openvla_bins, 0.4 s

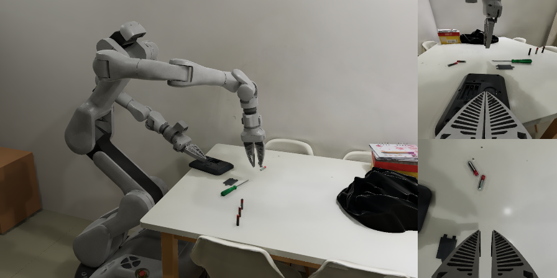R 213 109 1907, 16 93 34, 92 -1 -38, 24. L -26 96 2077, 76 57 -33, -56 29 -78, 0. Camera 838, 0 -94 -34

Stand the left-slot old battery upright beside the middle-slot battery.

140 121 156 158 146 127 52 115 126 134 128 128 128 0
